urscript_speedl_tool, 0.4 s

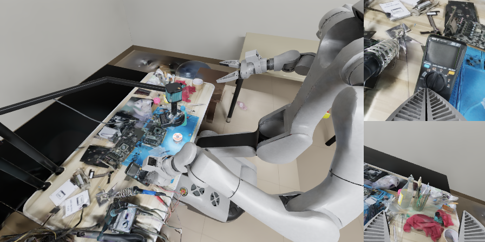R 219 484 812, -87 37 33, 22 -31 93, 119. L -158 702 276, -59 80 9, 6 -7 100, 0. Camera 748, 0 74 67, 100 0 0

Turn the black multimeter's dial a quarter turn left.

speedl(in_tool([0.000, 0.000, 0.000, 0.00, 0.00, 0.00]), a=5) # right
rq_move(2) # right
speedl(in_tool([-0.008, 0.006, 0.001, -0.02, -0.01, -0.22]), a=5) # left
rq_move(255) # left
